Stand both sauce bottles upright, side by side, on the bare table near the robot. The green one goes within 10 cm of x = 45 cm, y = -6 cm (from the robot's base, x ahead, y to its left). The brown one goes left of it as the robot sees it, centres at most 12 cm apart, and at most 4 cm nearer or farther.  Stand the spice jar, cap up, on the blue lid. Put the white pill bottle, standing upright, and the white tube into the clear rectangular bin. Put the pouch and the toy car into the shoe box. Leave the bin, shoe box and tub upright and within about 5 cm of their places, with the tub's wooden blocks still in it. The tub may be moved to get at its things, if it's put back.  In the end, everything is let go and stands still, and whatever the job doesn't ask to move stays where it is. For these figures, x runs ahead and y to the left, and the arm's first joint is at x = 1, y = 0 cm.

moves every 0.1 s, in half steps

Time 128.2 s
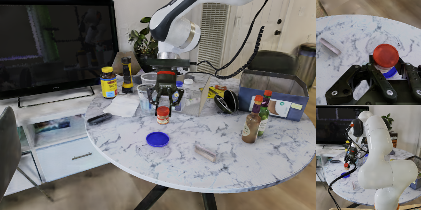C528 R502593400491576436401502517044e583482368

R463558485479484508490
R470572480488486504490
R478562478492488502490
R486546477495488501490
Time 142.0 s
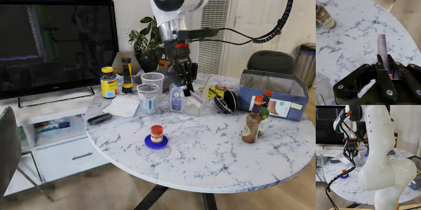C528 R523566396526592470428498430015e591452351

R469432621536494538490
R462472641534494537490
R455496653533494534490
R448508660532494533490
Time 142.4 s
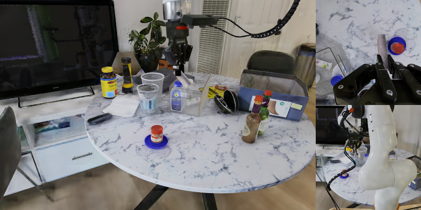C528 R517559418508599489430497428015e595448351

R438510666532494533490
R428510669532494533490
R424512673532494533490
R420512676530494532490
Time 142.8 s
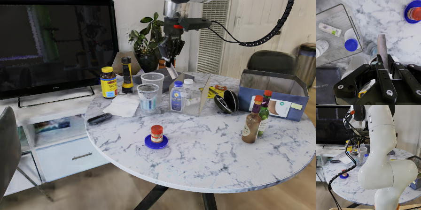C528 R508558443491599506433499426015e594454357

R417510677530494535490
R415510673528494535490
R414510670528494535490
R418522644522496530490
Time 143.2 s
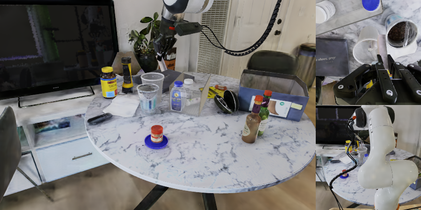C528 R500558468476595522435501424015e591466366

R420534622516496524490
R430540586509496517490
R436538560505498515490
R451526536501498510490
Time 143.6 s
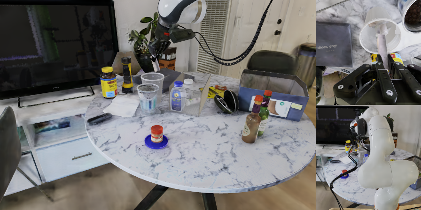C528 R493564480470592527436501423015e588480372

R464512518500498507490
R474502508499498506490
R481498500497498505490
R483498497495498504490
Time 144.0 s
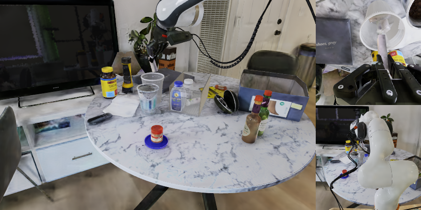C528 R491564482468591528436501424015e587485374

R484500495495498504490
R489502496
R492504498
R498506499
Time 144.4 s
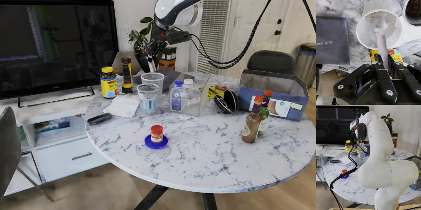C528 R489564482467591526436499423015e586487374

hold
hold
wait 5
R501510498
R504524498
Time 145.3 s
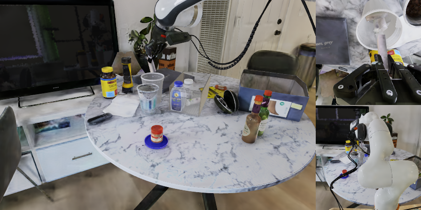C528 R489565482467591526436499423015e586488374

R505550499499498497490
R508574498
R506580501500498496490
R502574504
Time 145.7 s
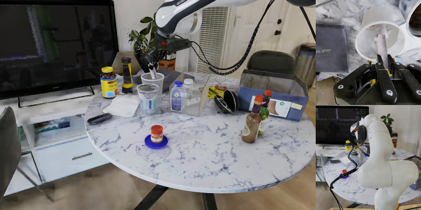C528 R491574480469592523437499422015e586491375

R497562510
R494550513505500503490
R492546514507500504490
R492544514507500504490
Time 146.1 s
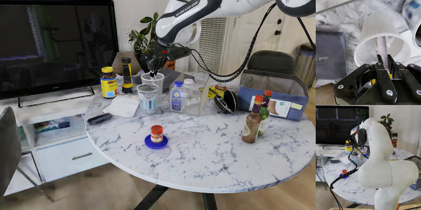C528 R492583480470593523437499422015e585496376

R490546513507500504490
R490546513505500503490
R490542513505500503490
R490536513507500504490
